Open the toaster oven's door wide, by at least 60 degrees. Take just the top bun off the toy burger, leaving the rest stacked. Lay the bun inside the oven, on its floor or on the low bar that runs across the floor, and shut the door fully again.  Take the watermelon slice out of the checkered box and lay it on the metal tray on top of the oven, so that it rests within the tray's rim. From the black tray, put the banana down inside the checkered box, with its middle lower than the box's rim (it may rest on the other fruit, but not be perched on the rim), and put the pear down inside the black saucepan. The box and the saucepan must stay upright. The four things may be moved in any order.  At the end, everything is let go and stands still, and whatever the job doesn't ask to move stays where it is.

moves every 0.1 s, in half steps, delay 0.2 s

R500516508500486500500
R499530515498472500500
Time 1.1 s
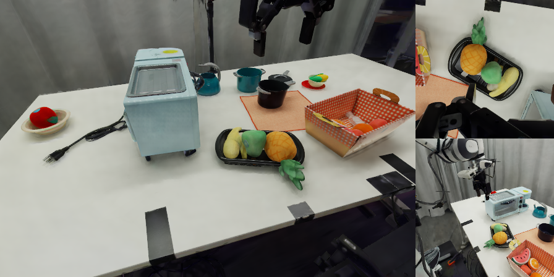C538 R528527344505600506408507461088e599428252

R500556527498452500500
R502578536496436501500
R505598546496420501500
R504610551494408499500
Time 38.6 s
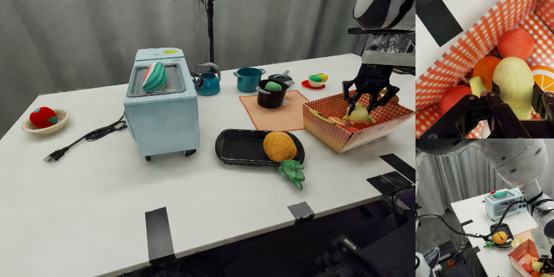C538 R611589389489596476408499539039e606449314

R501502506503504497527
R501502506503504497527
R500502502501502498519
R500502498500502498510
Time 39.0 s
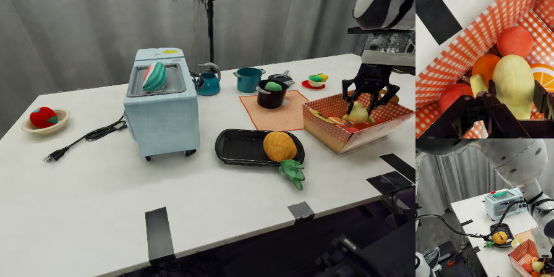C538 R611589390490597477408499539051e606449314

R501502496
R501502496
R501500496
hold
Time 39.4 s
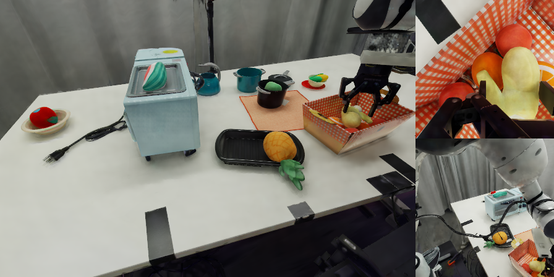C538 R611589390490597478409500541066e606449314

hold
hold
hold
hold
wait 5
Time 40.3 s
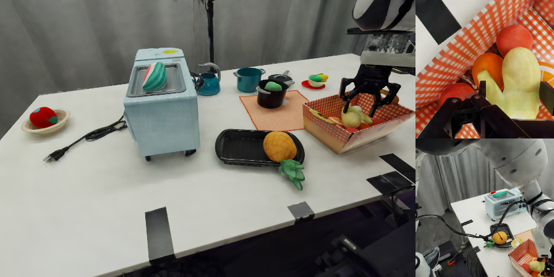C538 R611589390490597477409500540066e605448314

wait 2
R503466505
R505436513
R481396523504496507500
R455368527507494513500
R410372527512488524494
R370386522516484533494
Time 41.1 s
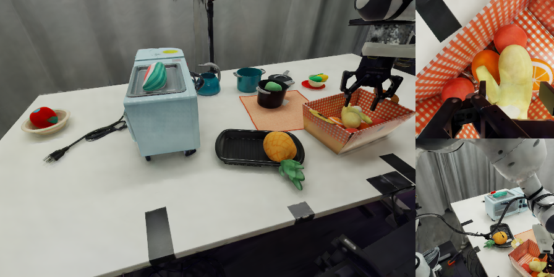C538 R611582392490597479408499540066e605446311

R344410518517482539492
R338426511518480541500
R338440509518478541494
R338446511518478543500
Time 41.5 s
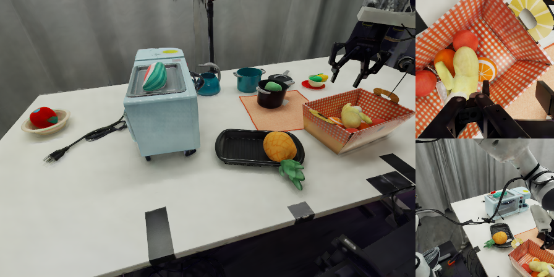C538 R593565397478597487407483534058e603440303

R337458516520478542493
R336466520520478542500
R335480522518478543495
R334490527518478543500
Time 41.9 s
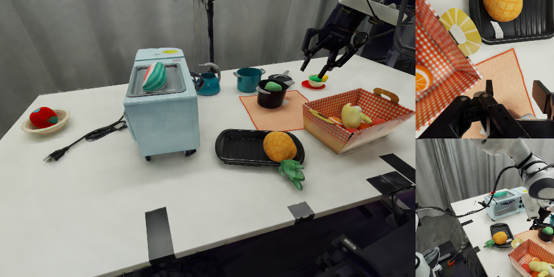C538 R567557399460591491410463522051e600439300

R331498534516478543500
R329502542515478546500
R329502549513476546500
R328502553511476549500
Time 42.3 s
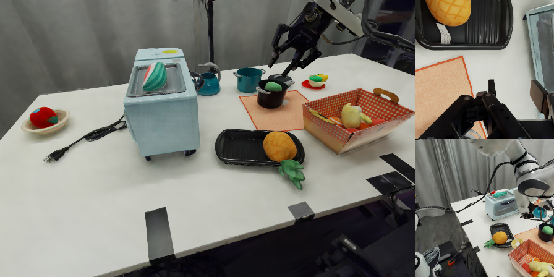C538 R542555398444582492417444509047e598440303

R334502555511478547496
R342500554511480545500
R366498550508482541500
R385494545507486537500
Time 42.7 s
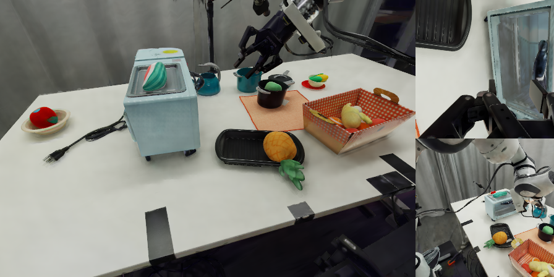C538 R517555401430570488429429498044e595447312

R425492540504490528500
R457490535503494522500
R480488529504498516500
R489486525503498514500
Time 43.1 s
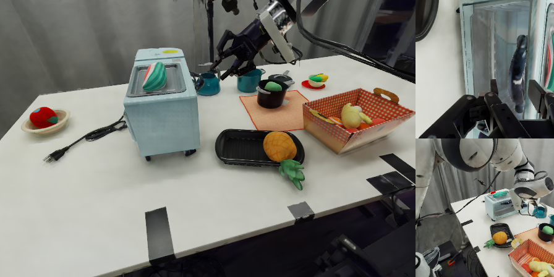C538 R502557404423562485439422492043e593455319

R490486521503498512500
R492486518501498512500
R496492517500500510500
R499498513499500506500
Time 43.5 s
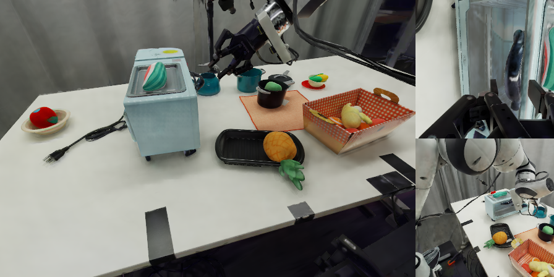C538 R500556405421560485441420490043e593456321

R501502506
R500500502
hold
hold
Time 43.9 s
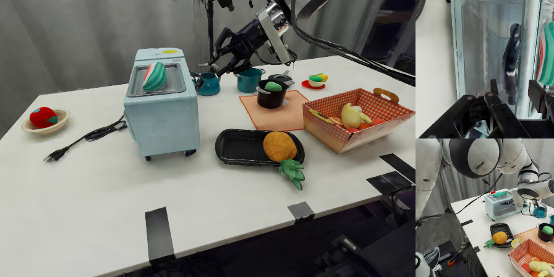C538 R500555407419557485444418490043e593458322

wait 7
R486510491
R472522484
R459532481
R451544483
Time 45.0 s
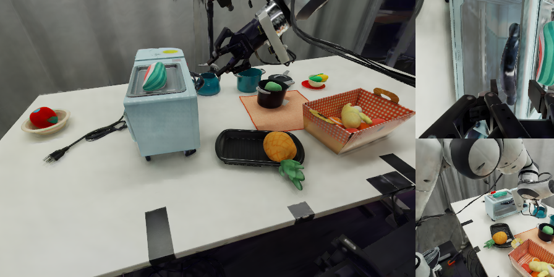C538 R499555407419557484444418490043e593458323

R455546490
R462542495
R476530504
R488520509
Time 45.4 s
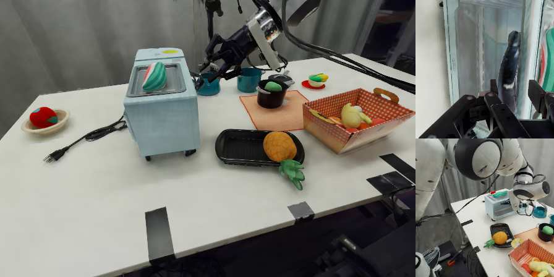C538 R493559403419557483444418490043e591460323

R495512514
R495508515
R495508514504504501460
R497508513504504501460
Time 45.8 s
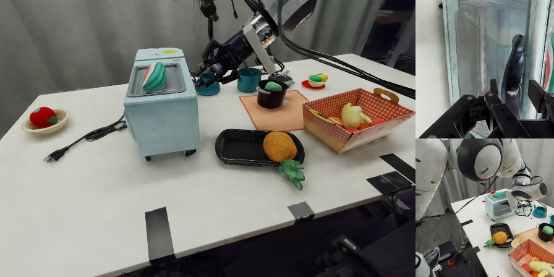C538 R491561402420557483444418490043e590461324

R496508509502502501461
R495508505502500500471
R495504503502500500475
R495504505502500500475
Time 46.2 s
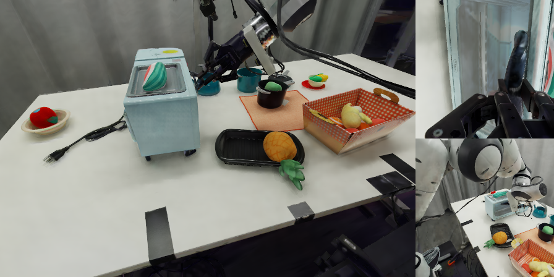C538 R491561403419557485444418491024e590461324

R495504505502500500476
R495504503
R495504505
R495504505
R495504505
R495504505
R495504505
R495504505
R495504505
R495504505
R495504505
R518516508501500504490
R542526513500500508490
R566540517499500515490
R585552521498500517490
R598566522500500516490
R602576523501500512490
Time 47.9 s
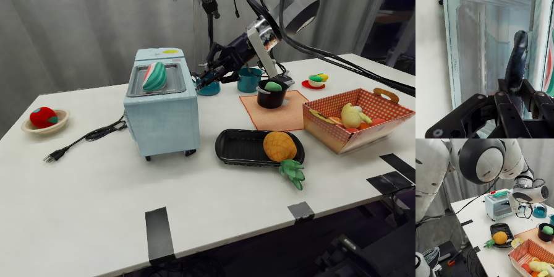C538 R492562404417554484447416491024e591462325

R578568519502500508490
R552554510
R528536504501498504540
R515524501502496501540
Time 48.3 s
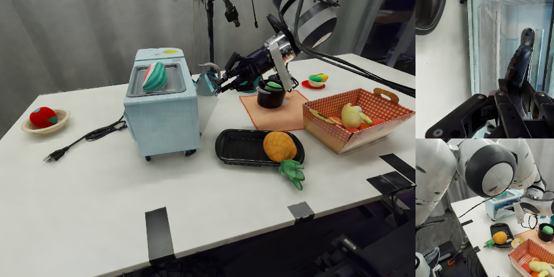C538 R505569407413547484454412493024e599467329

R508516498502496500540
R505508497500498498540
R507502494500498498532
R507498494501496496522
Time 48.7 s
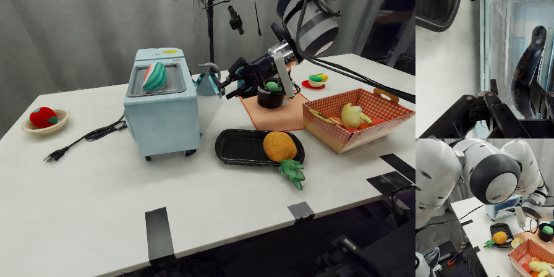C538 R508574408412545485455411493048e600470331

R500520492502496483516
R496542491504498472506
R499566488504498464500
R505582488503498460500
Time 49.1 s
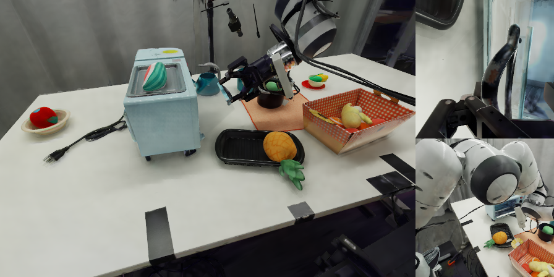C538 R508577409413548486453412491077e599471331

R511586487501498463500
R516584490500498467500
R528562496498498474500
R537544500495500481500
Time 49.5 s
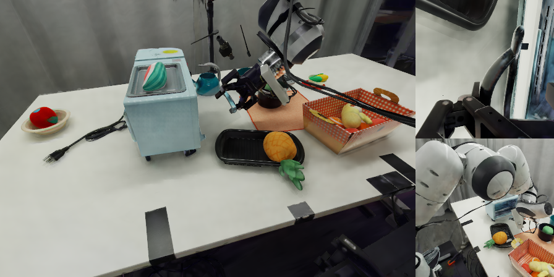C538 R507587408422562488440421487079e593472331

R548512503495500489500
R557490507496500493500
R561454506495500495500
R562424502495500495500
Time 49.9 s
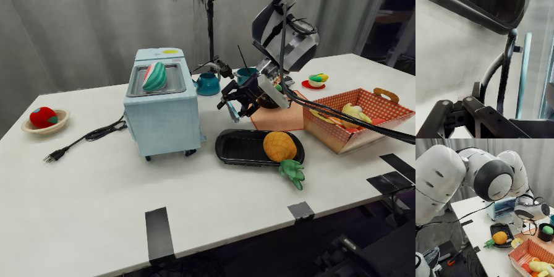C538 R509597408429569488432428486079e590475332

R552428492493498497500
R539442483493498496500
R530466470491498496500
R526484463488498495500
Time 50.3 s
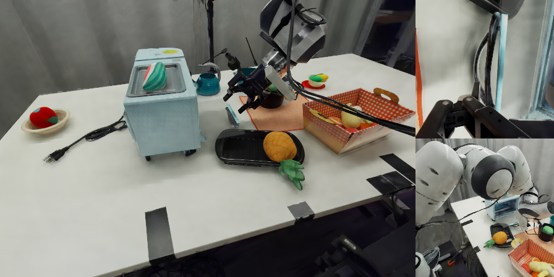C538 R515591413429569491432428485079e592472331

R526490461488496495500
R524490463490496494500
R522488472493498496500
R516486482
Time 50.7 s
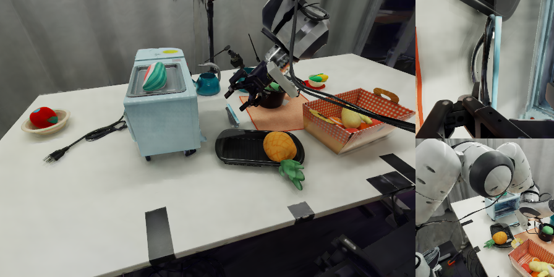C538 R516589412429570489432428486079e593470331

R510490489
R505496495
hold
R499504502
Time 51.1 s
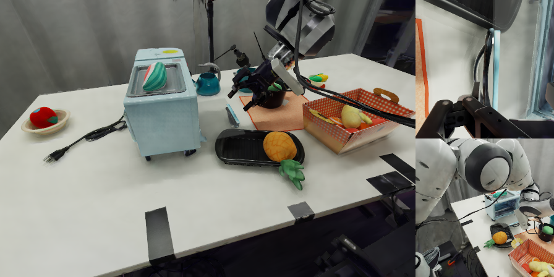C538 R519587409430571487431429488079e593468329

R497504505
R497504505
R497504505
R497504505
R497504505
R497504505
R497504505
R534484498505502495500
R573464489510506489500
R620440476517510484500
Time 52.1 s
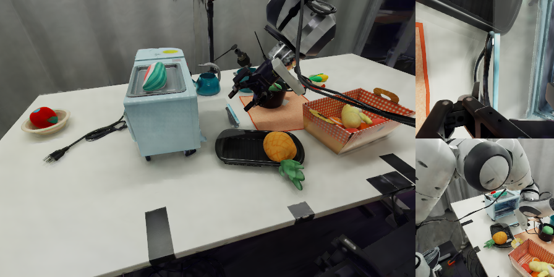C538 R519587408431571487430429488079e594466328

R651420460520510479500
R668410446521510477500
R672408437523512474500
R671414431522512472500
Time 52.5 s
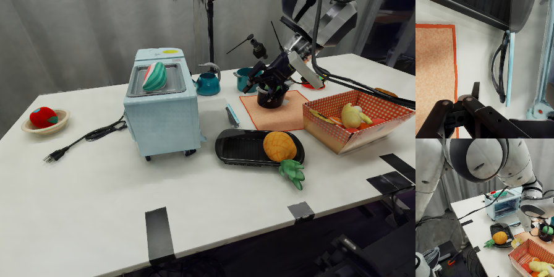C538 R534582409435575494426434487079e597458322

R670420429522512472500
R668428430522512472500
R671434431522512472500
R671444431522512472500
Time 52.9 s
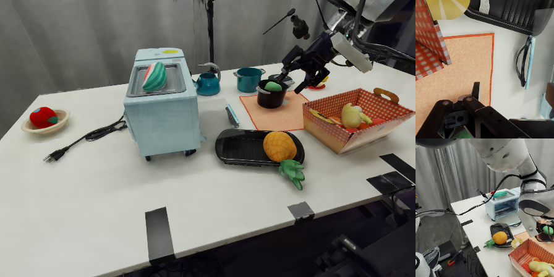C538 R560570404444583506417445487079e602443307

R673452433522512472500
R672466435522512472500
R672478437520512473500
R671492439520512473500
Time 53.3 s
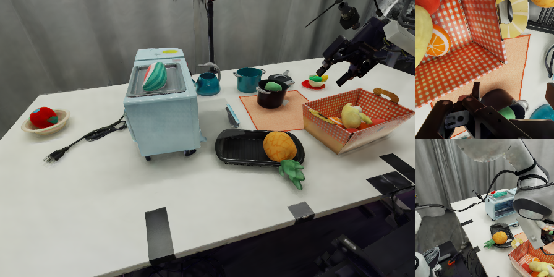C538 R583564397455588516411456489079e604435294

R671500441518512473500
R668510446518514473500
R667514449519514475500
R664518453521516475500
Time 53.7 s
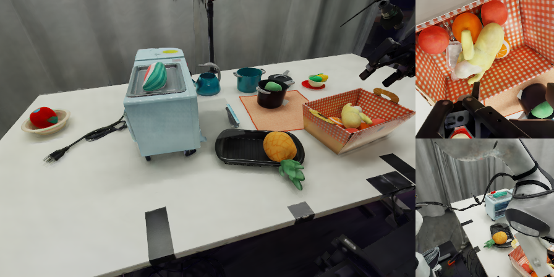C538 R613563389470591528405470494079e606432284

R664522455521516475500
R665526457518516473500
R667534459516516474500
R660538462514514474500
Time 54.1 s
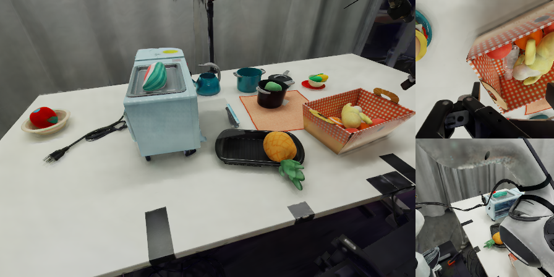C538 R639567382484591539402482501079e609432283

R653540470512514474500
R634534483511512477500
R617530491510510479500
R580520500507506484500
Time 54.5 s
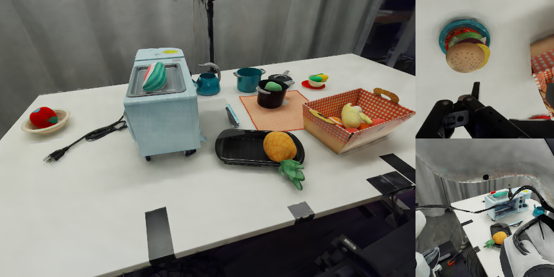C538 R659572375496589546401491508079e613433287

R549512507504502489500
R525504511500500492500
R513498511501500494500
R510496508
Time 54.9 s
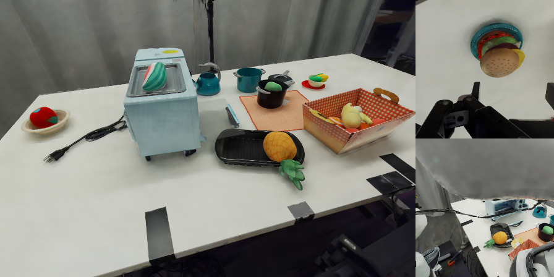C538 R673576372504587549401497513079e618436292

R510496506
R507498504
R503500503
hold
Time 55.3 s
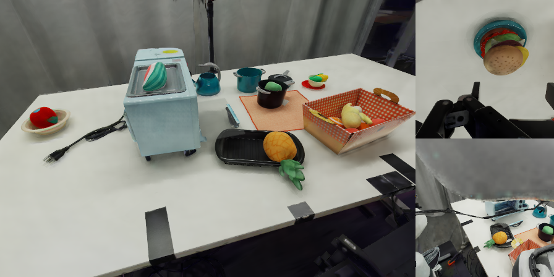C538 R674575373505587550401499513079e618436292

hold
hold
hold
hold
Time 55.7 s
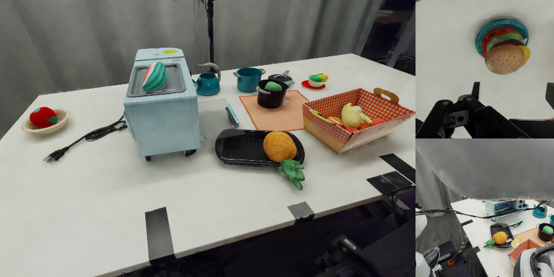C538 R674575374506587549401500513079e618436293

hold
R502520510
R503542520
R505564530
R508580535
R511584538
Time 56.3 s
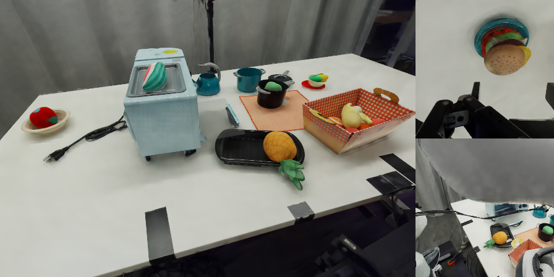C538 R674578375506586550401500513079e619438295

R512584540
R511568537
R509554531
R509532522
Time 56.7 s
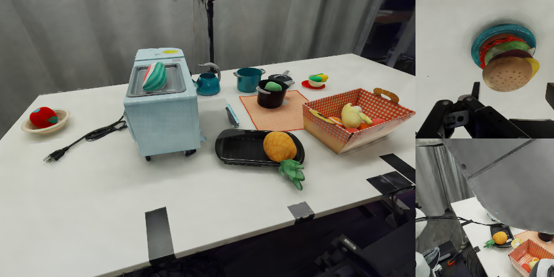C538 R674589379506587549401500513079e623444305

R510514514
R508502508
R505498505
R505496503
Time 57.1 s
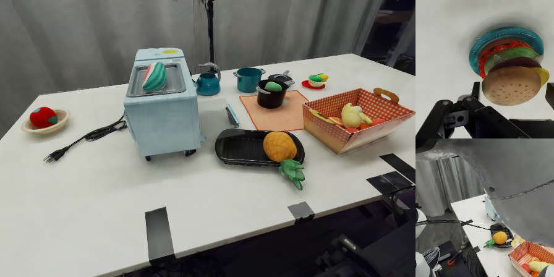C538 R675595382506587548401500513079e625449310

R504498501
R502498501502498501460
R502498500502498501460
R500498500500500502460
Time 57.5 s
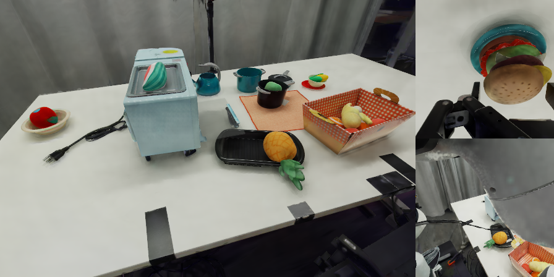C538 R675595382507587549401500513079e625449310

R498500500500500500460
R496500499500500500460
R496500499500500500460
R498500499500500500460
